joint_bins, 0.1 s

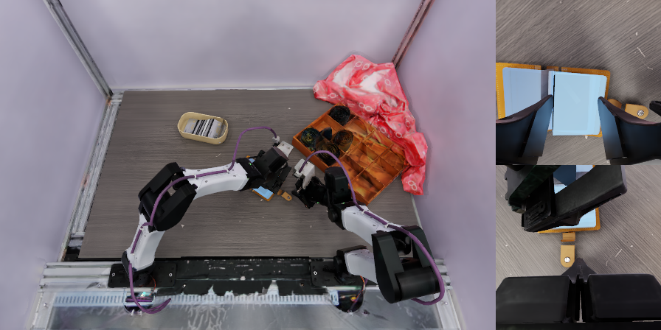R joints 11 69 17 14 -34 -23, 257 -172 40, 54 67 -52, 78 -63 0, 0. L joints -56 122 85 -18 -15 -15, 314 -89 27, 53 -31 -79, -56 -82 -5, 64. Camera -158 -29 966, 49 1 -87, -1 -100 -2

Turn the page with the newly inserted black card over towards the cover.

128 128 128 128 128 128 0 128 128 128 128 129 128 179
